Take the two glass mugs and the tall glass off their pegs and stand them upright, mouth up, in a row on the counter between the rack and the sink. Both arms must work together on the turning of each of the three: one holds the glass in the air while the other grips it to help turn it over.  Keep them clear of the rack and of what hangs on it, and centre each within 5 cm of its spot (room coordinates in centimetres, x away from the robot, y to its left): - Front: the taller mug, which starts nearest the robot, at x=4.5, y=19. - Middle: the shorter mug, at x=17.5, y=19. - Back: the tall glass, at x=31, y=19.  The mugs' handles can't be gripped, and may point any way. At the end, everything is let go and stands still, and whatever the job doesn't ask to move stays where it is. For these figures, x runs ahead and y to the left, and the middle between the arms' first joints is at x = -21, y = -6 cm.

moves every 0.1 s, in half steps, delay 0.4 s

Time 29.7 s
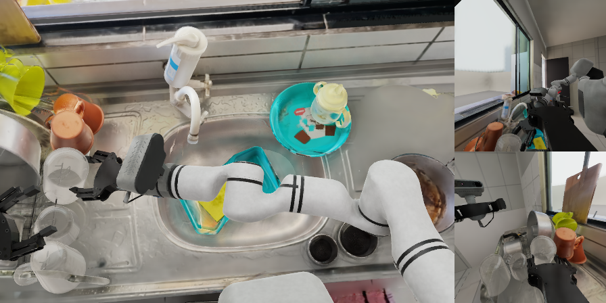C570 R435687303409538517523512596060e564651280 L439647279587494549549500413062e409649210

R526428504502500502491
R520438504502500502491
R522440502502502502492 Le494486496
R524432500 Le492484495
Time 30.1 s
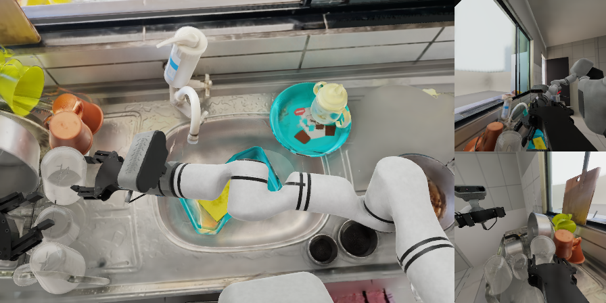C570 R436683302409539517523513596055e565650281 L439647279587494549549500413041e409649210

R522432500e521464518
R524434502500500502490e521460518
R528428500498500502490
R526434500
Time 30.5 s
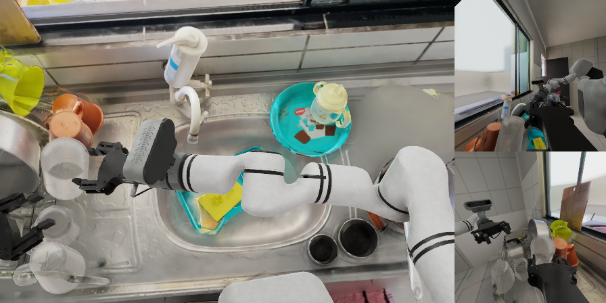C570 R442670302409539517524512596055e570646284 L439647279587494549549500413039e409648210

R532448501487502511490
R542458500475504516490
R546474504468508519490 Le494486496
R540486503468508519490e546550478 Le492484495
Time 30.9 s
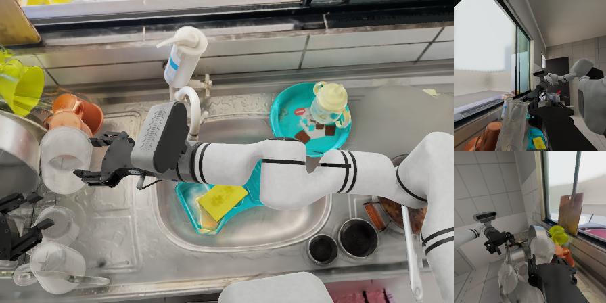C570 R446659302409539517524514596055e574639287 L439647279587494549549500413039e409647209

R536500501466508519490e541558471
R534502499464506521490
R532502501466506521490
R532502503466508521490
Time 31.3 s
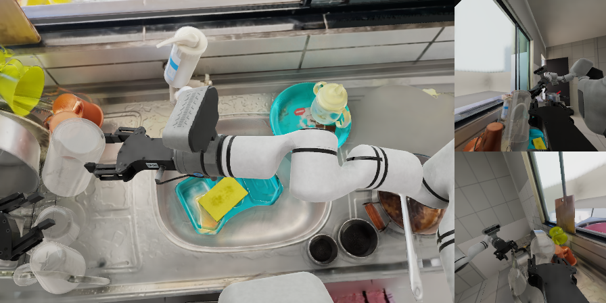C570 R455651302406532514525532591055e584641286 L439647279587494549549500413039e408646209

R528502500466508521490
R528502500466508521490
R526500502466508521490
R524500502466508521490 Le494486499
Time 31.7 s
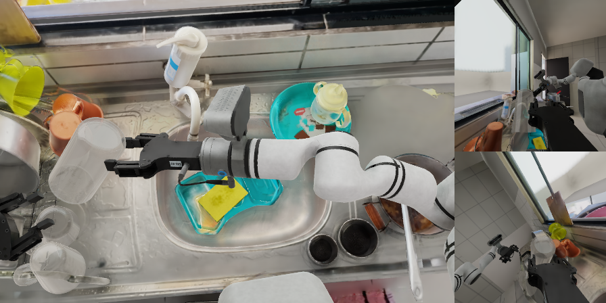C570 R462653301403523512523556580055e592651280 L439647279587494549549500413039e408645209

R522498502466508521490 Le494486497
R520498502466508521490
R518498502466508521490e500544450
R518498502464508521490e496544448
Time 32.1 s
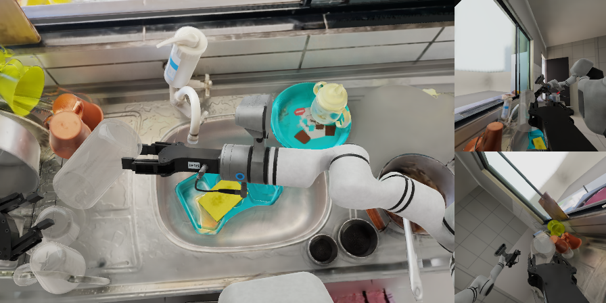C570 R467655301402513512518576563055e597659273 L439647279587494549549500413039e408645208

R516496503464508521490
R514496503466508519490
R514496505466508519490
R514496503466508521490
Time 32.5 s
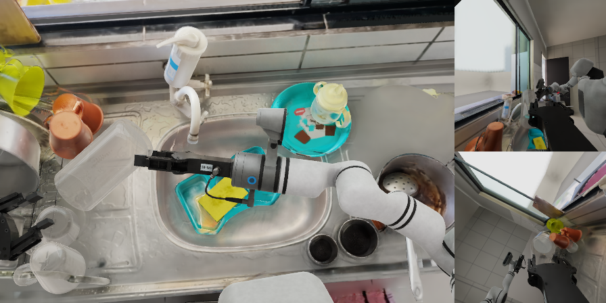C570 R471656301401504515510590542055e599667264 L439647279587494549549500413039e407644208

R512496503466508521490
R512498503466508521490 Le494488499
R512498505466508521490 Le494486499
R512498505464508521490e501510468
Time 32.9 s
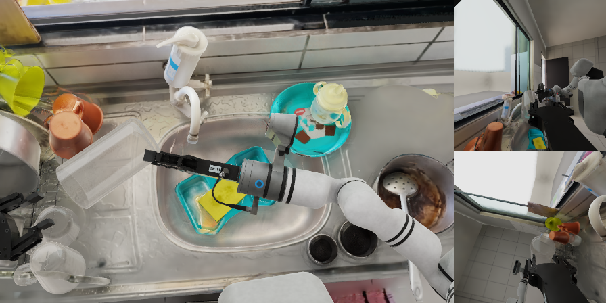C570 R474656301402495520499598520055e598673255 L439647279587494549549500413039e407643208

R508498505479506512490e507502489
R506498504494502503490
R504496504
R502496502
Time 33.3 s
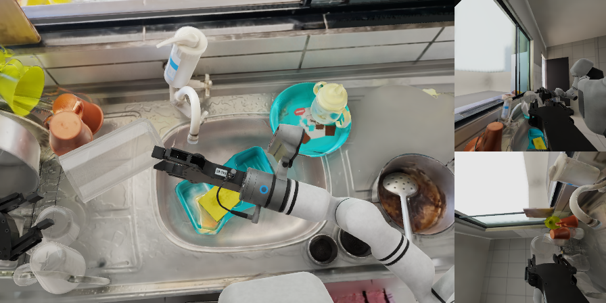C570 R476657301404488527486599496055e596677246 L439647279587494549549500413039e407642208

R502496502
R502496502
R502496502
hold
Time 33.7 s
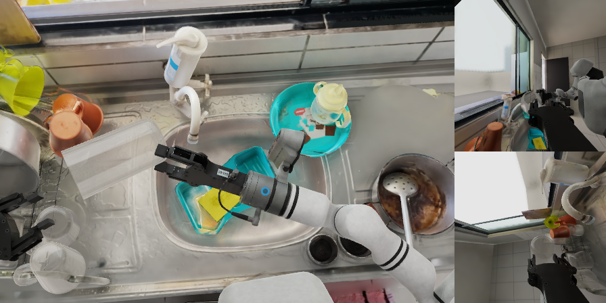C570 R476657301405486529483598490055e597677245 L439647279587494549549500413039e407642208

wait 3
L521508512502500496489
L540516523503500494489
L533512517502500496493
L527508514
